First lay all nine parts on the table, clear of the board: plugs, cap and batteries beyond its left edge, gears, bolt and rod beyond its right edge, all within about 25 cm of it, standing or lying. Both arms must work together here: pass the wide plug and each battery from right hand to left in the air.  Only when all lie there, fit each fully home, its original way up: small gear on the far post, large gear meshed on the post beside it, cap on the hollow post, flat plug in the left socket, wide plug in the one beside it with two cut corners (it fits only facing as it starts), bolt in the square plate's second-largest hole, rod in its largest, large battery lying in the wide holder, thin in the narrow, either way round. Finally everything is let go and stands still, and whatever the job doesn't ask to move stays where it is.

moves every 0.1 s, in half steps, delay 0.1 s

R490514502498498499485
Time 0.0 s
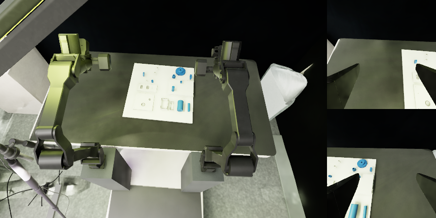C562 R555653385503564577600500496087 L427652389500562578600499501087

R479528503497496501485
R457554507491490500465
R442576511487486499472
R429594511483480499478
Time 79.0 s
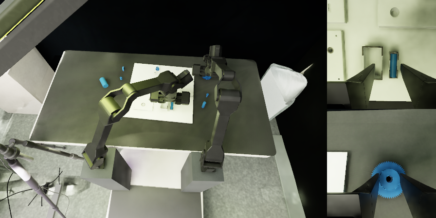C562 R564715425505586552600501490027 L507711372502597523600500493041

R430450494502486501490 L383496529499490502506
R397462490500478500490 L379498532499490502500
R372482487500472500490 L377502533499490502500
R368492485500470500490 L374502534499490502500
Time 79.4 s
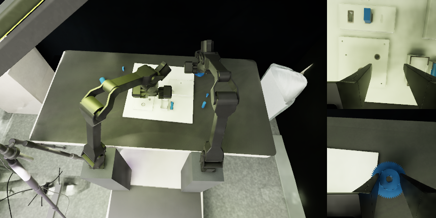C562 R549707424498585552600501502027 L484709379500597523600500499049

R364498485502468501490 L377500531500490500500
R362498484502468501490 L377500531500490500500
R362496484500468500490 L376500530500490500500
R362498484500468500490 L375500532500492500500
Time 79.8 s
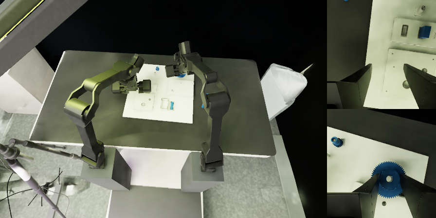C562 R522706420487585551597501523027 L459709385498597523600500506049

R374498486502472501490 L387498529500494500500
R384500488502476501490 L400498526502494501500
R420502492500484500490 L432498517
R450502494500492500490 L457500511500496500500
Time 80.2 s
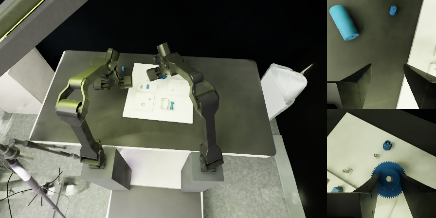C562 R497707417477585547591501541027 L438709391497597523599500511049

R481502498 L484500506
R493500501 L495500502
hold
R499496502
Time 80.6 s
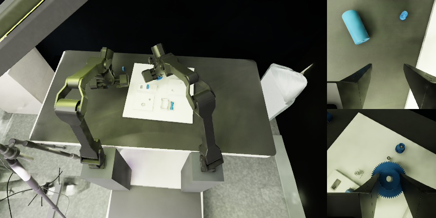C562 R493707417476585547590501544027 L434709392497597523599500512049

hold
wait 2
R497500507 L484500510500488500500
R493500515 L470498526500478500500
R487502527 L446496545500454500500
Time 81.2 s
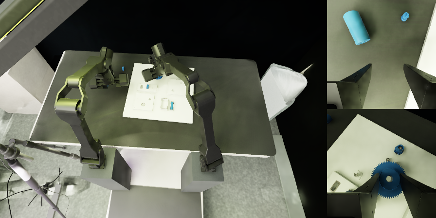C562 R493707418476585547590501543027 L433709394497597523599499516049

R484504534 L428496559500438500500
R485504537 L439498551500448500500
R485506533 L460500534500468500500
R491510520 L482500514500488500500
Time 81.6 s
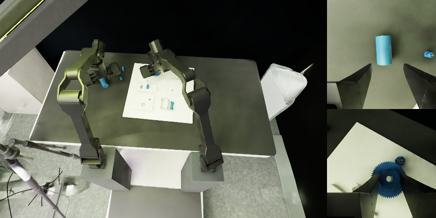C562 R490708425476585547590501543027 L422709403489597520587500549049

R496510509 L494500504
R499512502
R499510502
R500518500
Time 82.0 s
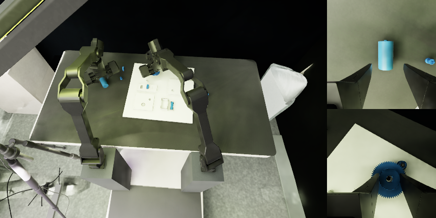C562 R489710426476585547590501543027 L420709404488597520585500552049

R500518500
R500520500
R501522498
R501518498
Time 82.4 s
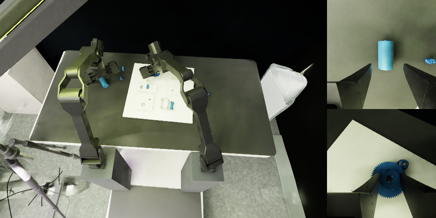C562 R489713427476585547590501543027 L420709404488597520586500552049

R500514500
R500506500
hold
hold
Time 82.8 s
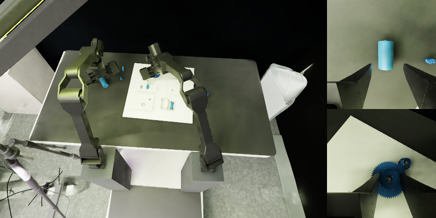C562 R489715427477585547590501543027 L420709404488597520586500552049

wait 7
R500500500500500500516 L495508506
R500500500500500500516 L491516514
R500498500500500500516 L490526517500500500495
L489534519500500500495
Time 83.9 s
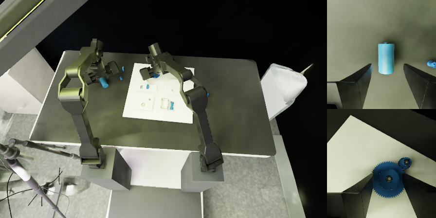C562 R489715426477585547590501543042 L419711406488597520586500552048

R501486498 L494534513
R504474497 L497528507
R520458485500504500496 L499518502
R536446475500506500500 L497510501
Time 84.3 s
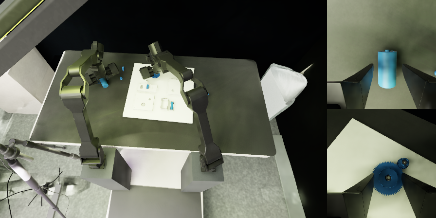C562 R490712426477585547590501543041 L418717408488597520585500552044

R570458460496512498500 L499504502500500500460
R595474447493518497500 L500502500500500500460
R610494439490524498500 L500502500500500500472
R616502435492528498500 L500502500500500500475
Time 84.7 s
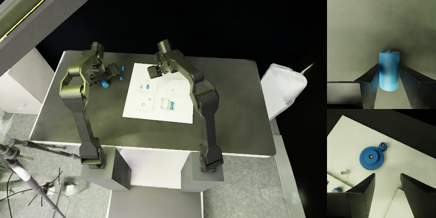C562 R504704417482587546594501534037 L418718408488597520585500552025

R617504433492528498500 L501502498500500500475
R619504434493528497500 L500500500500500500475
R618502436492528498500
R619504434491528500500
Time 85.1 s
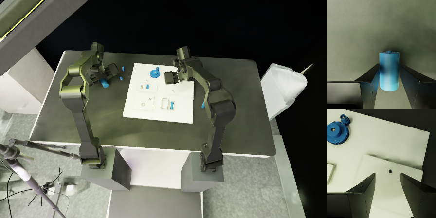C562 R527704404492589544599501515037 L418718408488597520585500552025

R616504435491526500500
R617506433492526498500
R602512442494522499500
R588520448494518499500
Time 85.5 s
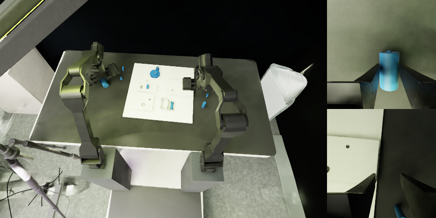C562 R551704391501591540600501496037 L418718408488597520585500552025

R557522467496510500500
R533518480
R512510492
R504504497
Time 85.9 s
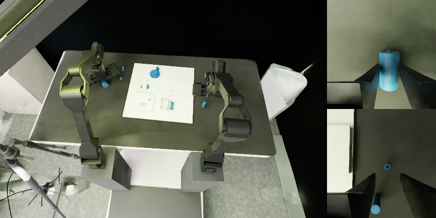C562 R561708385503592538599501490037 L418718408488597520585500552025

hold
hold
R499508506500502500495 L500492500
R500516513500502500495 L501484498
R501526518 L512466492500502500490
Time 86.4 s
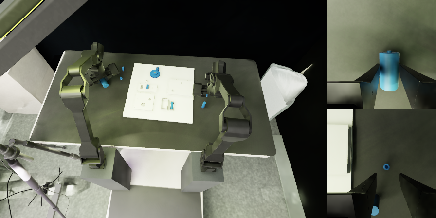C562 R561709386503592538599501490031 L418717408488597520585500552025

R501530521 L524452487500504500490
R501528516 L559454472500510500490
R501526512 L585464460500516500490
R502516505 L606484448500522500490
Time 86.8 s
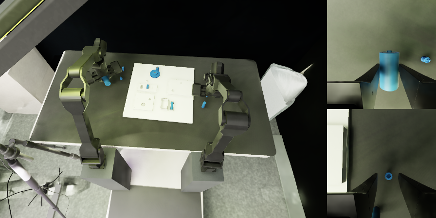C562 R561714389503592538599501490031 L426709404489597520588500547025

R499510502 L612496444500526500490
R500502500500500500469 L617502442500526500490
R500500500500500500469 L619500443500526500490
R503502499498500499483 L617500442500526500490
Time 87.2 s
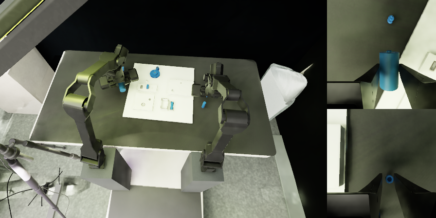C562 R561716390503592538599501490013 L449708393493597522595500531025

R500502500500500500493 L617500442500526500490
R500500500500500500493 L617498444500526500490
R500502500500500500493 L617498444500526500490
L617498444500526500490
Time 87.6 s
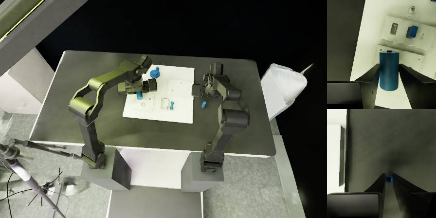C562 R561716390503592538599501490008 L472707382497597523599500512025

L618498445500526500490
L608500449500522500490
L596502454501520498490
L565504469501512498490
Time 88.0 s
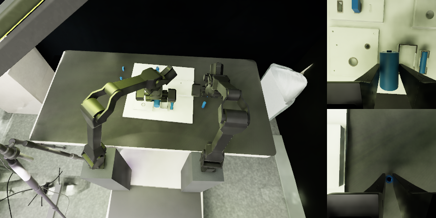C562 R561716390503592538599501490008 L495708371501597523600500495025

L540504481500506500490
L516500494
L505500498
hold
